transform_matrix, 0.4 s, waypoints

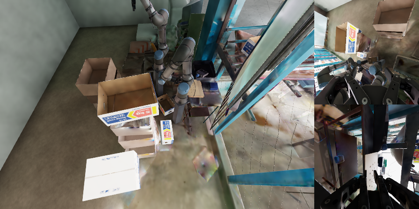R 140 -95 56, 82 -36 -45, 41 -18 89, 25. L -166 515 697, -23 -47 -85, 11 86 -51, 88. Camera -566 -970 1300, 19 49 -85, 91 -42 -4
right matrix: 0.405 0.410 0.818 0.140 0.914 -0.182 -0.362 -0.095 0.001 0.894 -0.448 0.056; gripper: 0.025
left matrix: -0.968 0.106 -0.229 -0.166 0.206 0.856 -0.474 0.515 0.146 -0.506 -0.850 0.697; gripper: 0.088

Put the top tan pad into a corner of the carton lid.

right matrix: 0.401 0.232 0.886 0.140 0.916 -0.101 -0.388 -0.094 -0.001 0.968 -0.253 0.031; gripper: 0.026
left matrix: -0.967 0.106 -0.230 -0.166 0.207 0.855 -0.475 0.514 0.146 -0.507 -0.850 0.697
